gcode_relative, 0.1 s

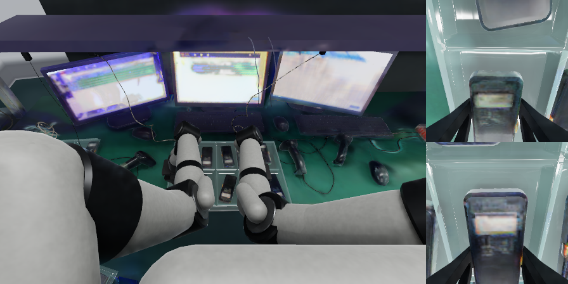R 489 -85 24, -1 0 -100, 2 -100 0, 45. L 511 182 21, 0 2 -100, 1 -100 -2, 46. Base. Camera 63 61 695, 70 0 -72, 0 -100 0

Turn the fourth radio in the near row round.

T1 G91 G1 X-0.8 Y-1.9 Z-1.9 A-0.3 B0.2 C-0.1 S0.0
T2 G91 G1 X0.3 Y0.4 Z0.6 A0.1 B0.1 C0.1 S0.5
